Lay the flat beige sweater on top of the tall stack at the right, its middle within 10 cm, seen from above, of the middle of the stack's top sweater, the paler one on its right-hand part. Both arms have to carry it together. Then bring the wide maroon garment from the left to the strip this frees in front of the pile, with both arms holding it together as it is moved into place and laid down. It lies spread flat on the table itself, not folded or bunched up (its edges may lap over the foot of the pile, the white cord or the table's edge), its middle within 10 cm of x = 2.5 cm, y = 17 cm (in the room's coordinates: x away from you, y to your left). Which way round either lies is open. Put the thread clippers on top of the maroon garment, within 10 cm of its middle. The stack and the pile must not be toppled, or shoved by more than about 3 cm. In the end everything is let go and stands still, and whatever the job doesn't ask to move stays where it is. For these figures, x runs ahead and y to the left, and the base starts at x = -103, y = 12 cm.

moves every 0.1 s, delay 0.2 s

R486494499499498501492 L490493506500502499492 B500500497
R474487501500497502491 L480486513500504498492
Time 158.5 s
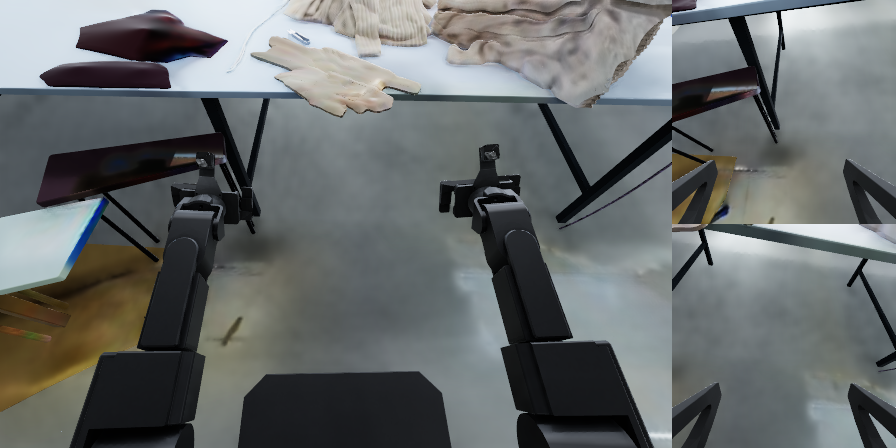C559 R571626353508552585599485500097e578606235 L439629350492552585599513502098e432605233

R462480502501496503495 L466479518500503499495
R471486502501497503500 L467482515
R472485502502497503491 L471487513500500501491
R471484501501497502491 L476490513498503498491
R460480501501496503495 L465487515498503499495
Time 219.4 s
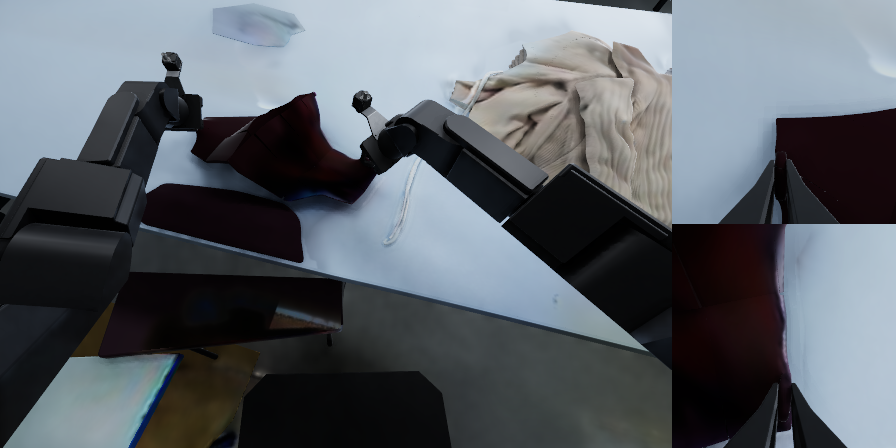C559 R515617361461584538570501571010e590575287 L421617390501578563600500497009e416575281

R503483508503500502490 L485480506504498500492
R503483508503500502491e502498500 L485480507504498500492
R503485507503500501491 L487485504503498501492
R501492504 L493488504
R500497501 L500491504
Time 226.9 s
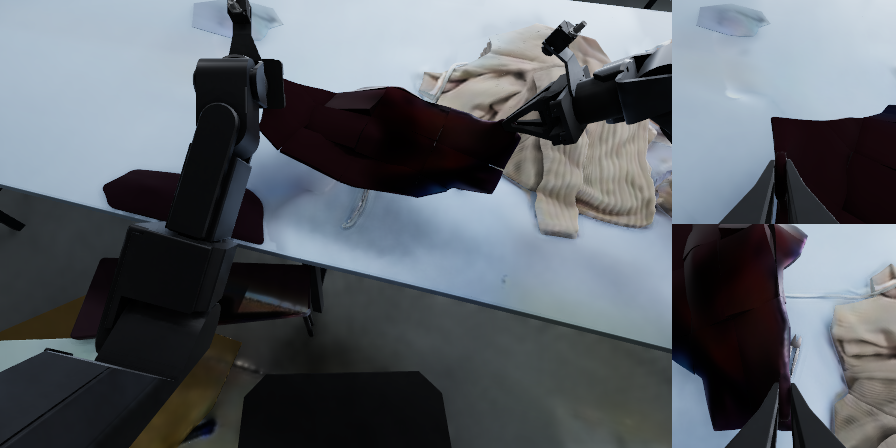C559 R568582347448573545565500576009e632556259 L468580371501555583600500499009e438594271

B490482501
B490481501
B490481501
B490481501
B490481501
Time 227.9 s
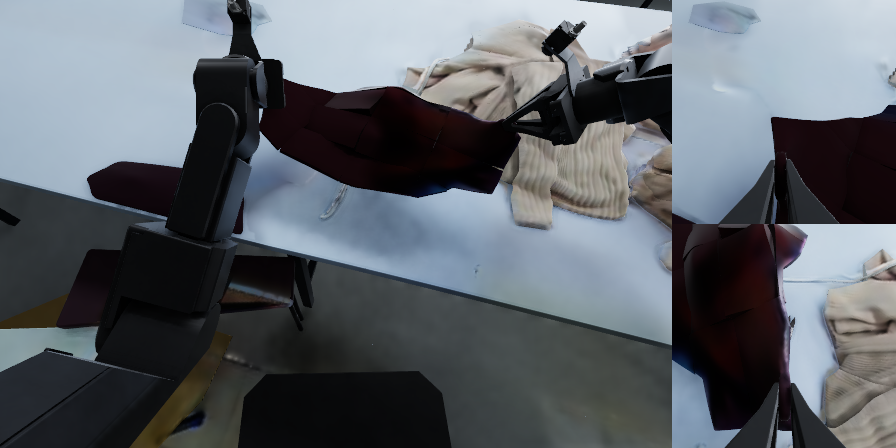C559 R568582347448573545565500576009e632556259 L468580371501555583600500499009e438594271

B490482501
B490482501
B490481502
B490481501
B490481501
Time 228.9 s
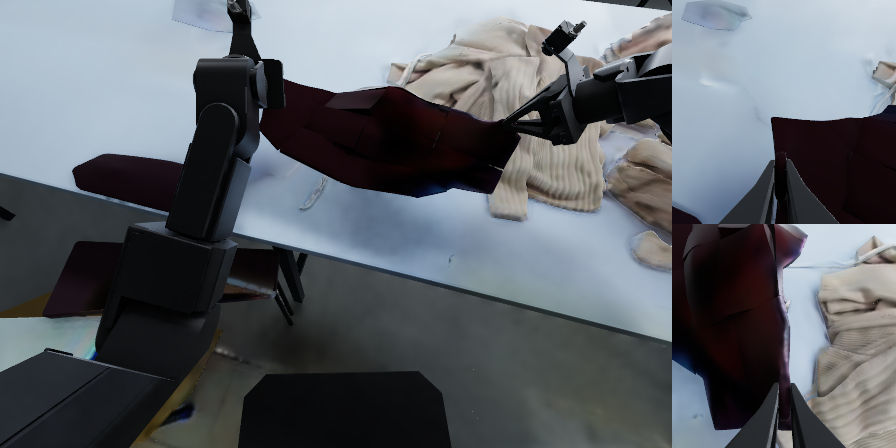C559 R568582347448573545565500576009e632556259 L468580371501555583600500499009e438594271

B490482501
B491482501
B491482502
B491481501
B490481501
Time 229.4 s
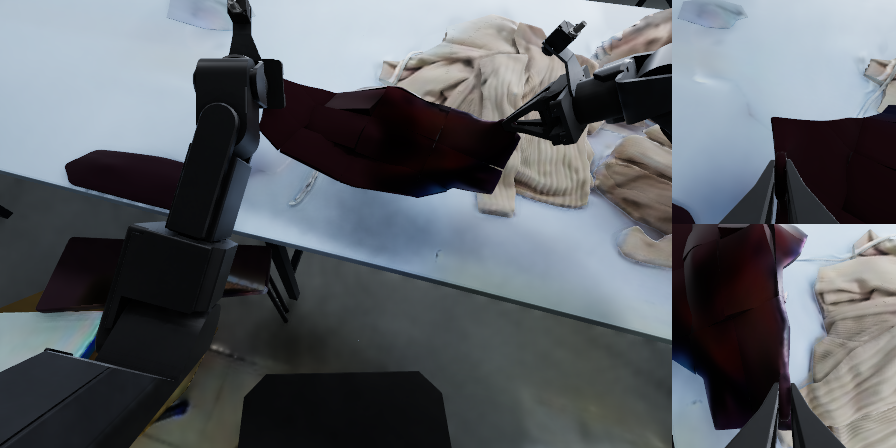C559 R568582347448573545565500576009e632556259 L468580371501555583600500499009e438594271

B490481501
B490481501
B490481501
B490481501
B490481501
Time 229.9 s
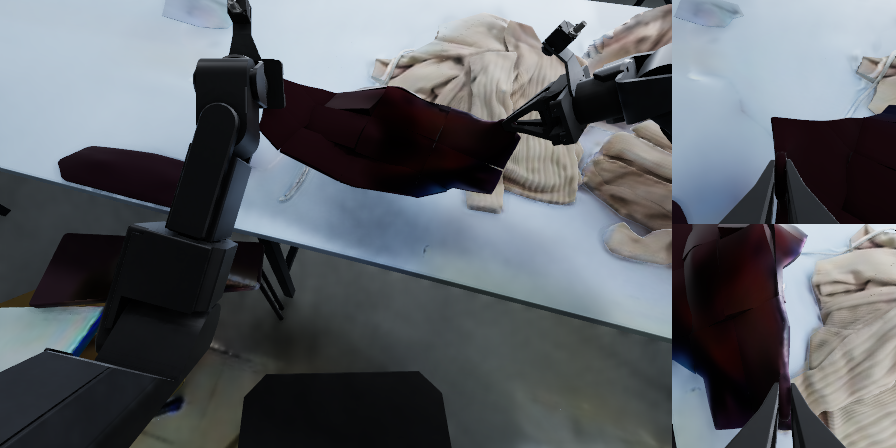C559 R568582347448573545565500576009e632556259 L468580371501555583600500499009e438594271

B490481501
B490481501
B490482501
B490482502
B490482502
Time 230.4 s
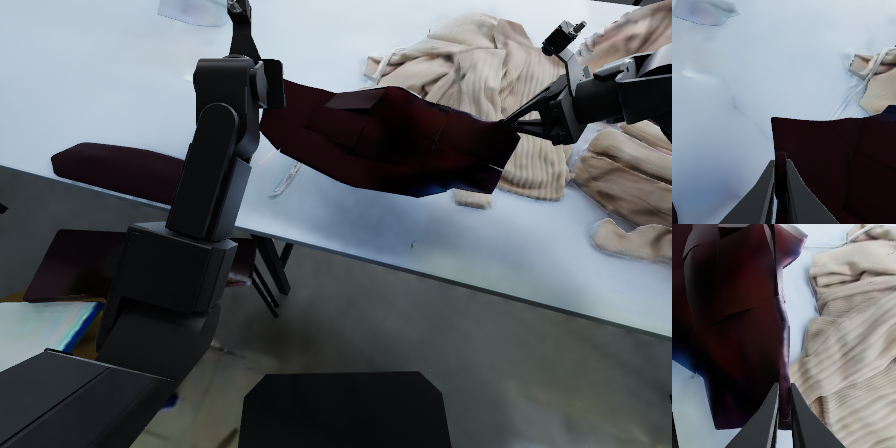C559 R568582347448573545565500576009e632556259 L468580371501555583600500499009e438594271

B490481501
B491481501
B491481501
B493486501
B495490501
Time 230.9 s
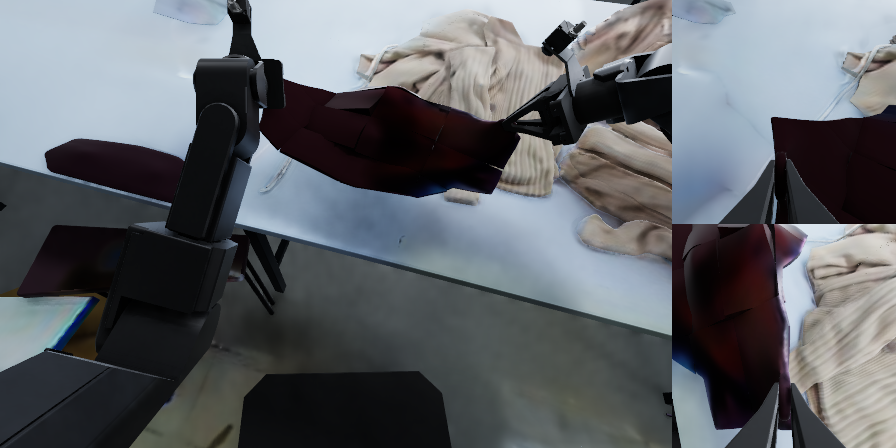C559 R568582347448573545565500576009e631556259 L468580371501555583600500499009e437594271

B496495500
hold
hold
hold
hold
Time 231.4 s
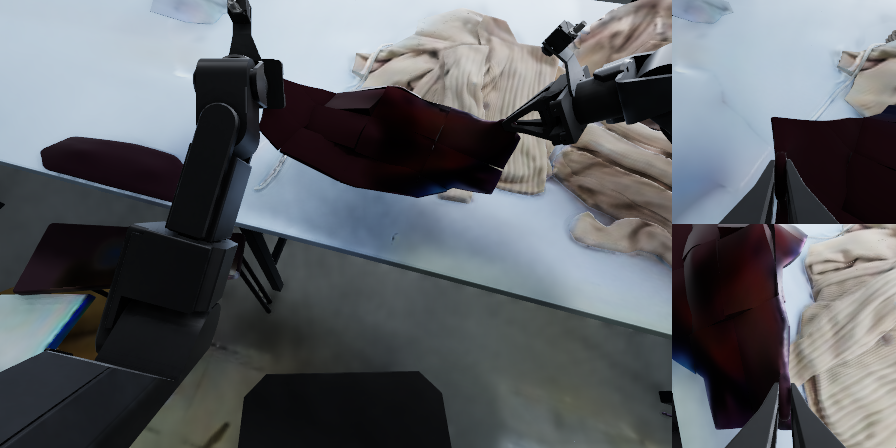C559 R568582347448573545565500576009e632555258 L468580371501555583600500499009e439594270

R513504493 L512503492
R526507487499500499492 L524507484499500500492
R536511484497501497492 L536509479
R538512485497501497492 L539506479499502499492
R537511485498501498492 L535503480499501499492
R537511486498502497492 L534504481499501498492
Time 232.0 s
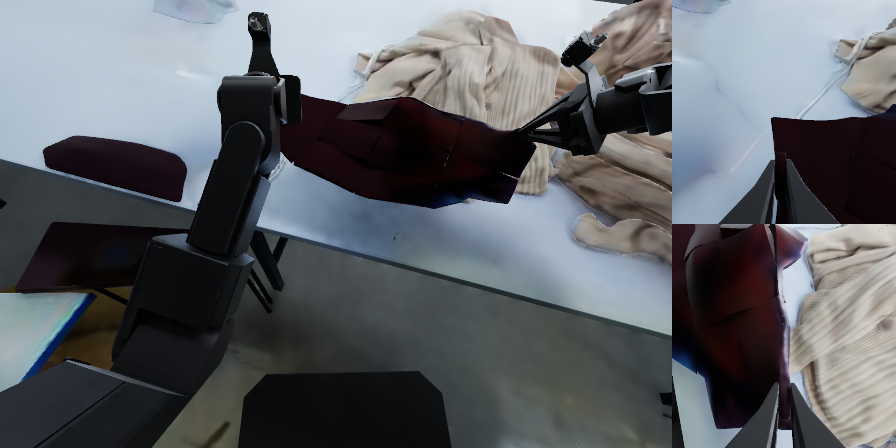C559 R577584342448574543563500578009e636552253 L477585365498558582600501501009e444597267

R537513485497502497492 L534506481499501498492
R536514484497501497492 L533509480498501499492e514504494
R533514486497501497492 L529507482e509502498
R525523490497502497492 L520516488497501500492
R517532493498501497492 L512527491495500500492
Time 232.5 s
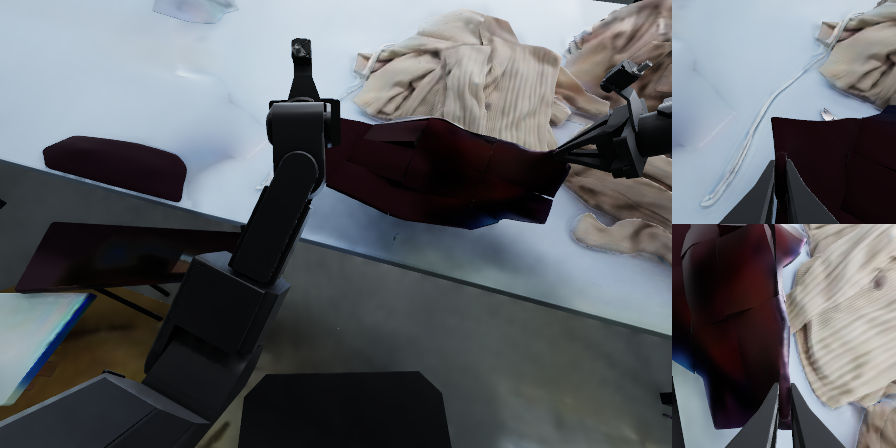C559 R592590335450577541563500578009e641546245 L492590356499560580600500501009e452600263

R510527493497501498492 L507523494495500500492
R504528489497501498492 L500526491494500500492e491502495
R500532485 L496527488495500500492e486503492
R497533473497500499492 L492527478496502503492
R494525467 L486528470495500502492
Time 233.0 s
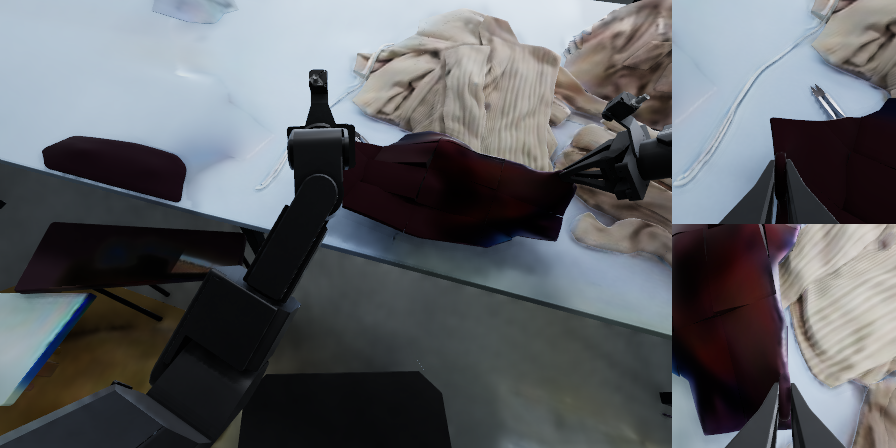C559 R596603331453579540565499576009e642546240 L495601351501566575600498501009e452602258

R494522467498498498492e503500480 L486526470495500501492
R498519473498498497492e502501483 L492522475496501501492
R499512485 L495513486
R498515488 L495515490497501501492
R499517491499499498491 L495518491496501501492e489500496
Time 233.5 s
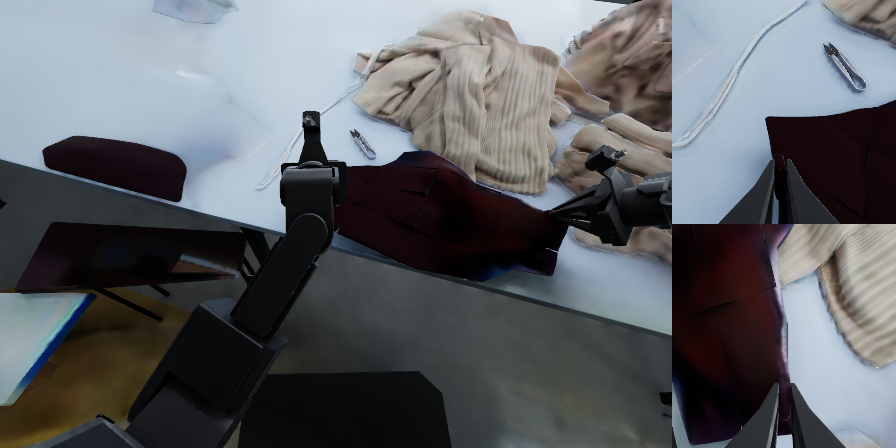C559 R595612320454580539565500576009e642548235 L491610341499570572600498502009e448605251

R499521488497499498491 L494522490495501501492e488500496
R498516491 L494517493496502503492
R497516491 L494517495496501503492
R498517492 L495516496497500502492
R498518491497500499491 L495517494496500502492
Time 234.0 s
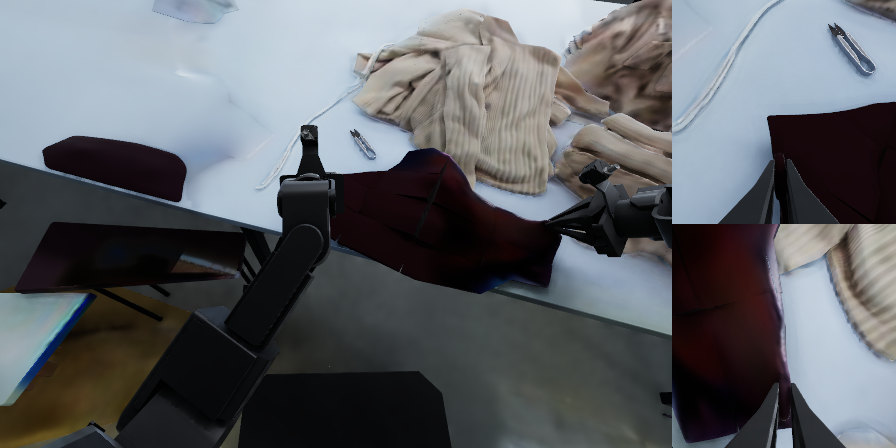C559 R596615319455580539564499576009e642549234 L490615339500572569600498502009e446605249

R498517491 L494517494496501502492
R498516491 L494515495497501502492
R498516492 L493515495497500502492
R499516492 L493516495496500502492
R499513493 L493513496497500502492
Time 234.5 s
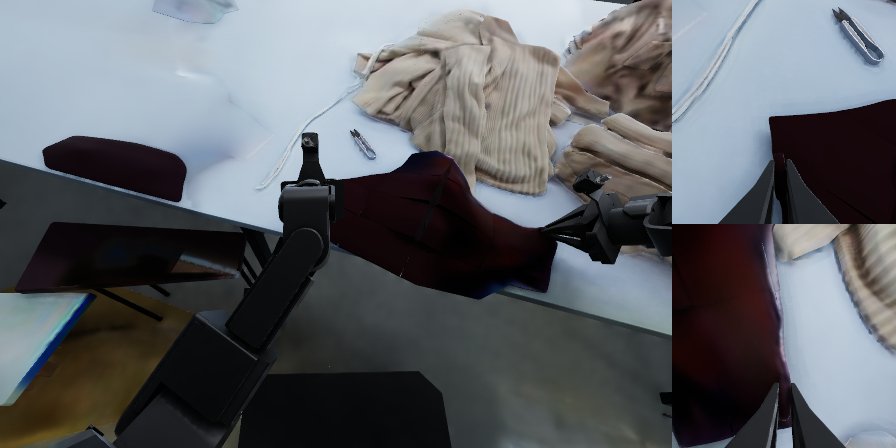C559 R595619317456581538564499577009e641550233 L490618338500574567600498502009e446605248

R499510494 L494509497
R499508495 L494508497
R499508495 L494508498
R499508495 L494508498
R499507496 L493508498
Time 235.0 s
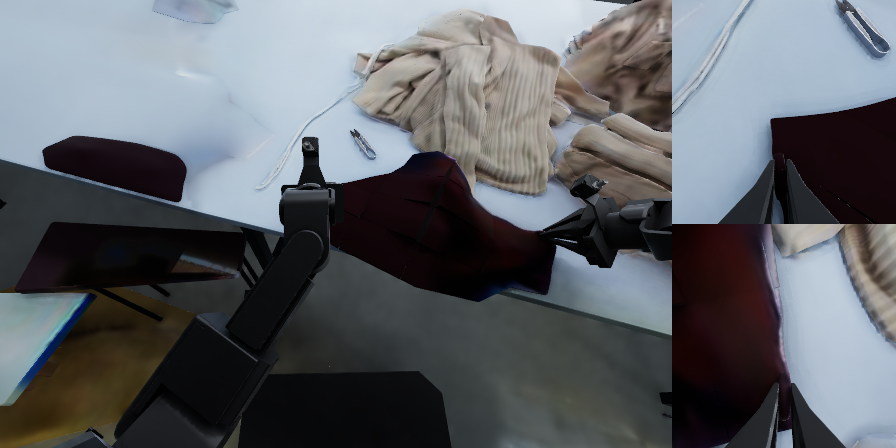C559 R595620317456581538564499576009e641551233 L490619337500575567600498502009e446605247

R500504498 L494506498
R501502499 L496504499
R502501499 L498501500
R502501499
hold
